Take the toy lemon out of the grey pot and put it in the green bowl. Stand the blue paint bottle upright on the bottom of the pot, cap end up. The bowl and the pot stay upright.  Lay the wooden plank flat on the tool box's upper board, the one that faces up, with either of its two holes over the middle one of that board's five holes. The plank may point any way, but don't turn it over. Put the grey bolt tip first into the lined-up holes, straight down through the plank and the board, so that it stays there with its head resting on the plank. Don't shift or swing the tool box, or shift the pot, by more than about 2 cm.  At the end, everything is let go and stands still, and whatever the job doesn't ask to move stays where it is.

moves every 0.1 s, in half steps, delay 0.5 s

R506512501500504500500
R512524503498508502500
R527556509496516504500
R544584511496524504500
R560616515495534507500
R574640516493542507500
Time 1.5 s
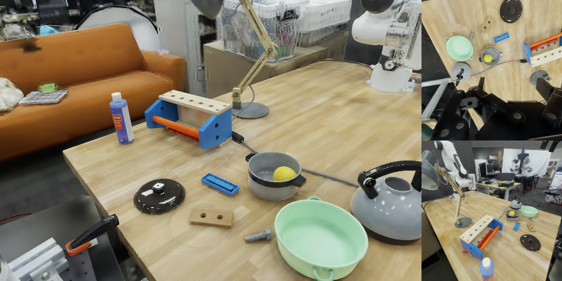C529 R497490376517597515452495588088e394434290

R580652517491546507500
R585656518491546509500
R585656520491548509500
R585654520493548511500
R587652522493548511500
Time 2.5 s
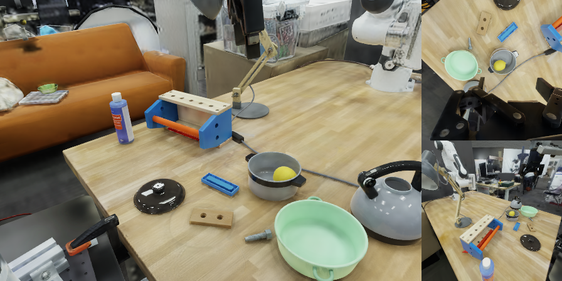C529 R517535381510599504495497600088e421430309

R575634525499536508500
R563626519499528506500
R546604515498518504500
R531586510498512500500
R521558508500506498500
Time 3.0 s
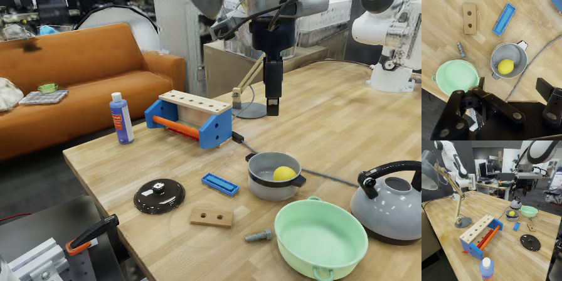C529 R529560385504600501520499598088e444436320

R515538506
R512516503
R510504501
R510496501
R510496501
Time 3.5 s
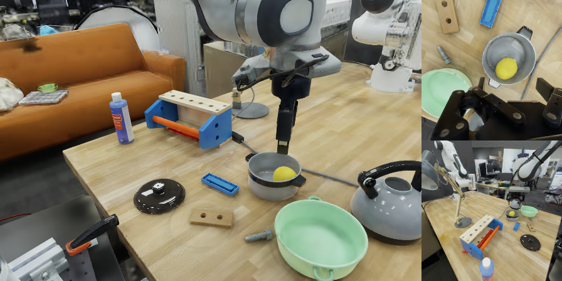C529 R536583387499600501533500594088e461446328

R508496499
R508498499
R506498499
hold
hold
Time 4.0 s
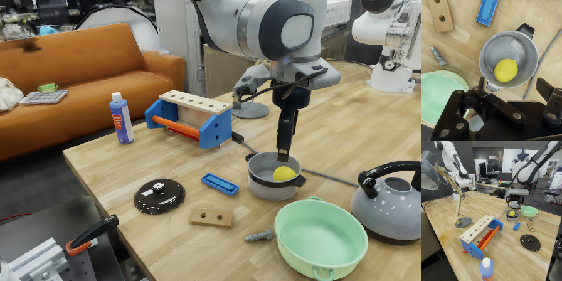C529 R537585388499600501533499594088e464448329

hold
hold
hold
R498508500498500502475
R498516500498500502475
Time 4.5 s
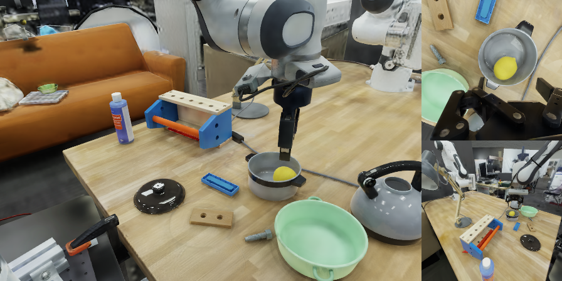C529 R538585388501600501534499594088e464448329

R496536502498500502477
R496552504500500500488
R499564506
R501568506
R503560506
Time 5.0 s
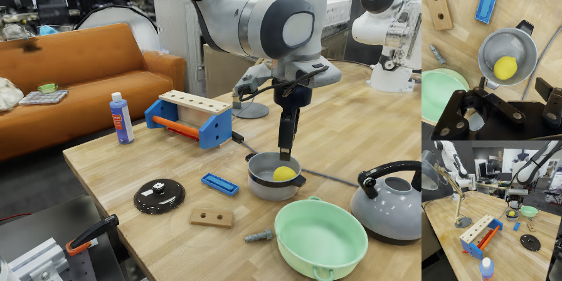C529 R538586388500600500534500594075e464449330

R505550505
R507538505
R507530505
R506524503
R504516504
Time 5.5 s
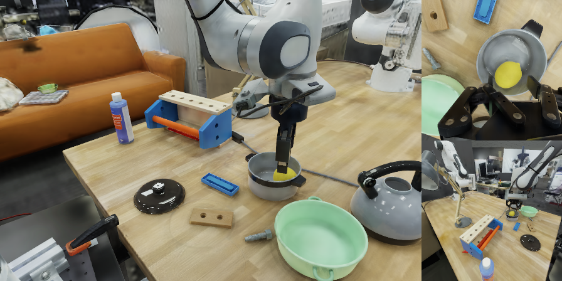C529 R537596388500600500534500594062e468453332

R504514504
R504516504
R504516502
R504514502
R504514502
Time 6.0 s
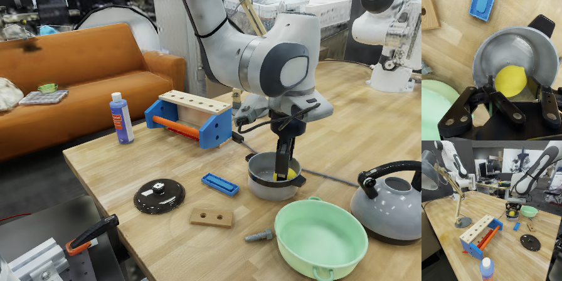C529 R537602388500600500534500594062e471457334

R504508504
R502504504
R502502504
hold
hold
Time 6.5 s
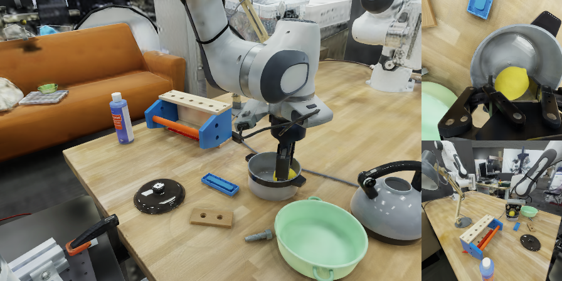C529 R538605388500600500534500594062e472459335

R502500502500500500460
R502500500500500500460
R500500500500500500460
R498502498500500500460
R498502498500500500460
R498502498500500500460
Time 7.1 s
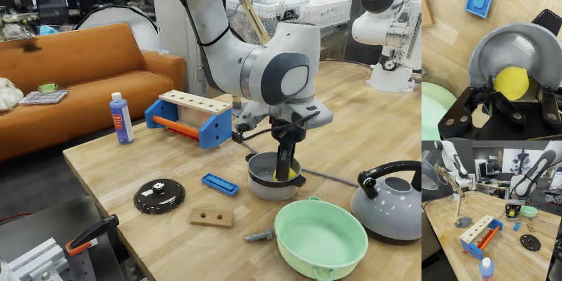C529 R538605388500600500534500594060e472459335

hold
hold
hold
hold
R496498500
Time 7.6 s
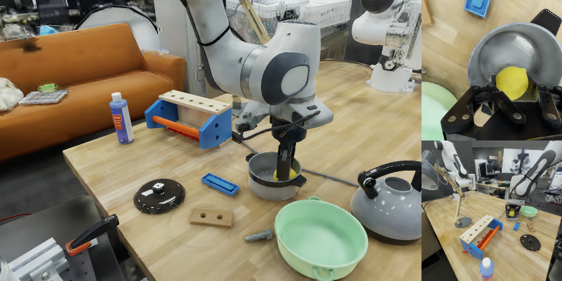C529 R538605389500600500534500594053e472459335

R492494501
R484478504
R479464507
R475434507
R472404503
R475380479
R477368454
R482384414
R488406379501502506490
R494438344501500506490
R500464323501498506490
R499484321503496506490
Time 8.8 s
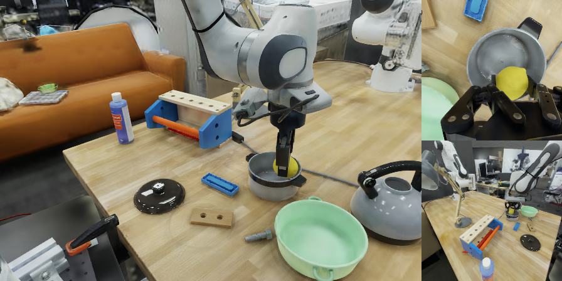C529 R538594390503600500534499594053e468454333

R500494331503496506490
R498514361504496504490
R495528392506496501490
R490548435506496501490
R490566465506496501490
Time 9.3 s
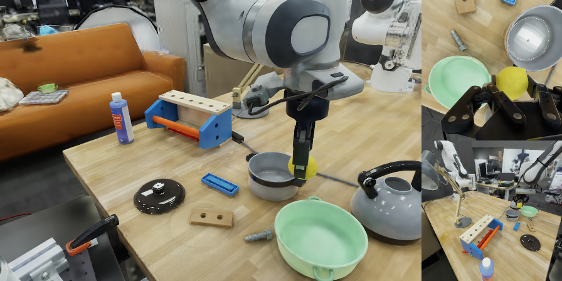C529 R542585364501600498536502593053e462445323

R491572489506496501490
R494574501
R498558502
R502542502
R506522503
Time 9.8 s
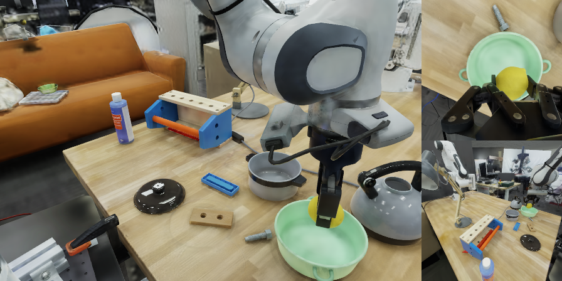C529 R543592342500600498536502593053e465445317

R510508503
R510498503
R510494503
R508494503
R508494503
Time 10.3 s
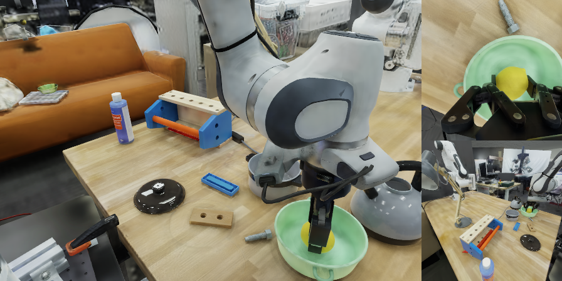C529 R541604342500600499535501593053e471450318

R506494503
R506494501
R502496502
hold
hold
hold
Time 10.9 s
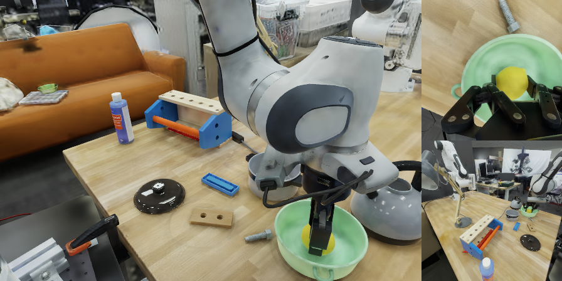C529 R542605342500600499535501594053e472451318

hold
R496498502
hold
hold
hold
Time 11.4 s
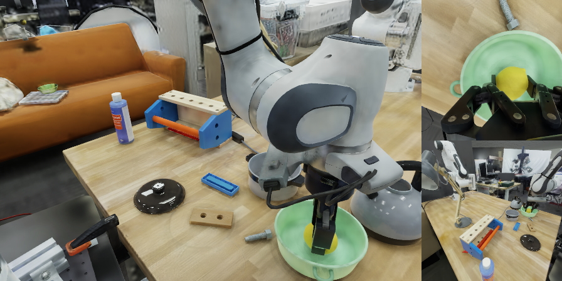C529 R543604342500600500534500594053e472451318

hold
hold
hold
hold
hold
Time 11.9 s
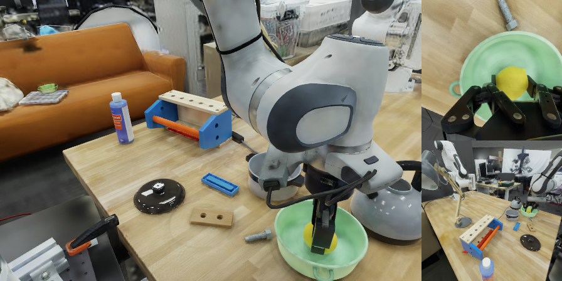C529 R542604342500600500534500594053e472451318

R500498500498500500516
R500498500498500500516
R502498500500500500516
R502498500500500498510
hold
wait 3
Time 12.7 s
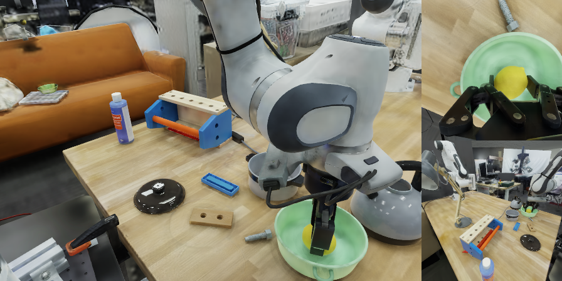C529 R542604342500600500534500594068e472451318

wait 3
R500488500
R500478500
R491454505
R481434510
R450422534498498504500
R424416555499496506500
R391426585501494508507
R369440604501494508507
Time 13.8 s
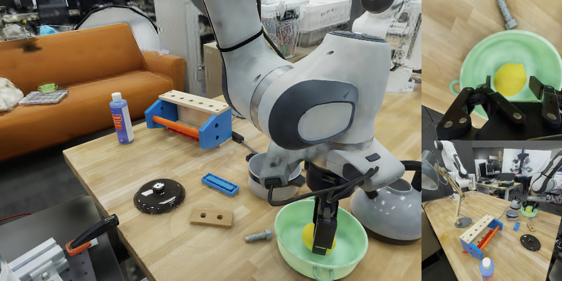C529 R544602343501600501534499594069e470449318

R356452613501492510506
R352458614501492510500
R354458612501492510500
R358458609501494508500
R360458609501494508500
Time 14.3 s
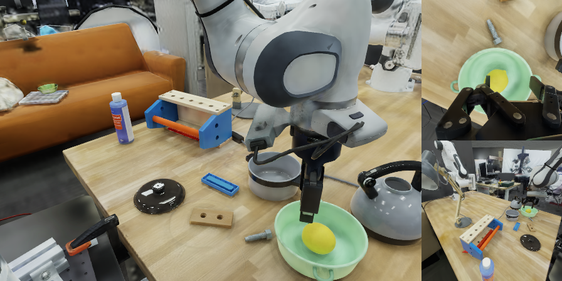C529 R534589354500600501530499595076e459442318

R362458609501494508500
R364458610499494508500
R366458610499494508500
R366458612499492508500
R369458616501492508500
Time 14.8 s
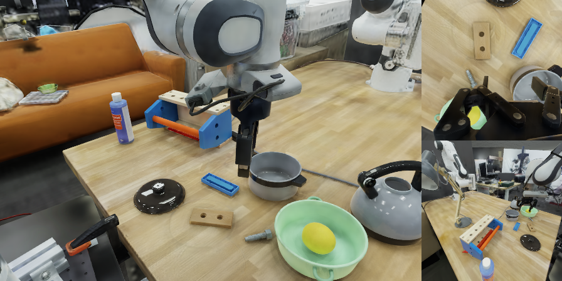C529 R508582378495600502523499597076e446437322

R373458621501494510500
R373458623501494510500
R376458625499494510500
R374460627499494512500
R374464631499492512500
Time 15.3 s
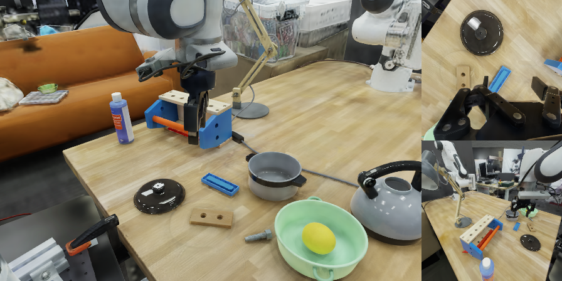C529 R482575400491600502516500599076e437435325

R373470636499492512500
R373474638498492514500
R375476639498494514500
R383482636495494513500
R388488632495492511500
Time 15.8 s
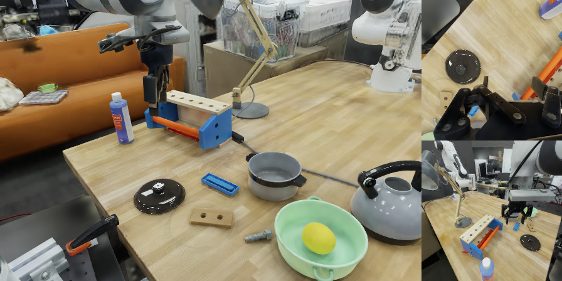C529 R458566422488599502509499600076e432435329

R408504613495494511500
R426518595495496509500
R459530567495498507500
R481536544495500507500
R495530529495502505500
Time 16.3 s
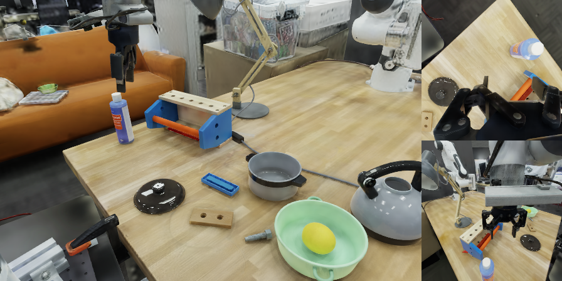C529 R434559444483599502502498600076e432439337

R502522520
R502512516
R502508514
R501508510
R501508510
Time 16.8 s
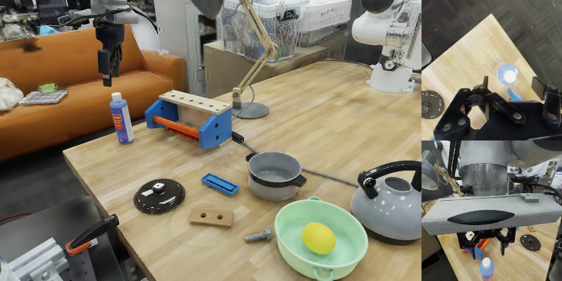C529 R424562454480598501499499600076e435444346

R499508508
R498506504
hold
hold
hold
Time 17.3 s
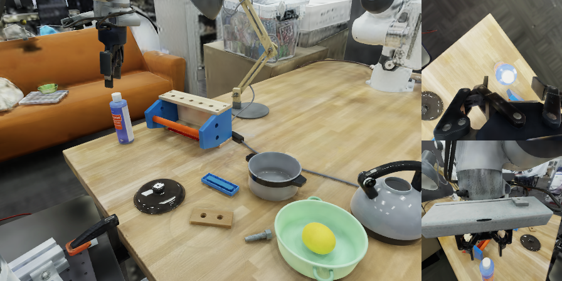C529 R424562456479598500500500600076e436445348

R502498498
R502498498
R502498498
R502498498
R502498498
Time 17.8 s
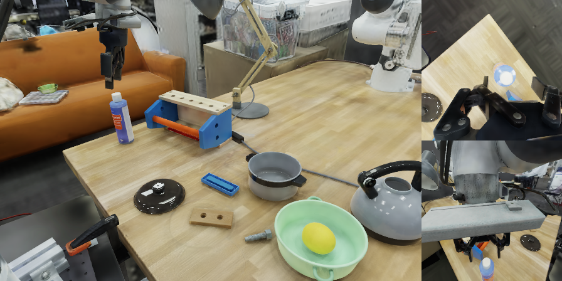C529 R424563457479598500501500600076e437447349

R502498498
R502498498
R500498498
hold
hold
R500498498
R502498498
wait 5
R500508496
R500516496
R500538496
R500556498
R498578504
R497596510
R495598513
R496592515
R494570515
R494550517
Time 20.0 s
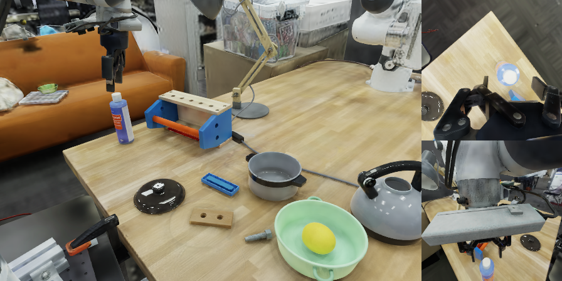C529 R425567455480598498500502600076e437448350

R494530517
R496518517
R496512517
R496512517
R496512517
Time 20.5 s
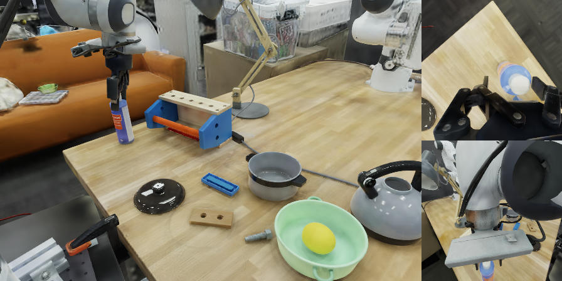C529 R425581454480598498500502600076e439452355

R496512517
R495512513
R497510510
R499506506
R499502506
R500498504
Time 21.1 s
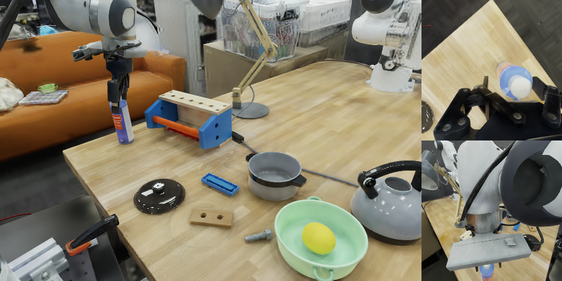C529 R425582455480598499500501600076e439453356

R500496504
hold
hold
hold
hold
